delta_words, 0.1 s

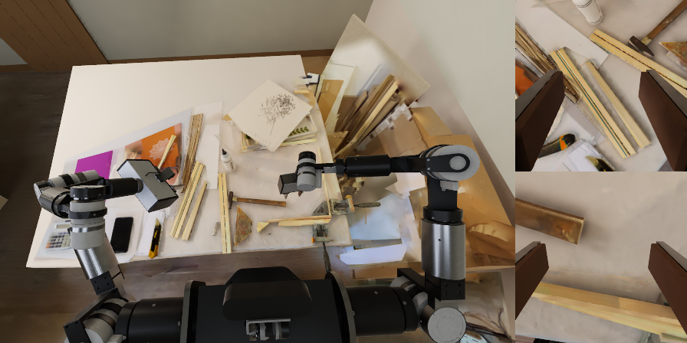R 133 941 368, -5 100 -4, 98 5 19, 56. L -271 666 310, 23 85 47, 65 22 -73, 41. Camera 1038, -2 89 46, 100 2 0

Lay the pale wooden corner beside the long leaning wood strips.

R right 55 up 2 away 20 cw 3 tipright 2 close 5 L right 0 close 1
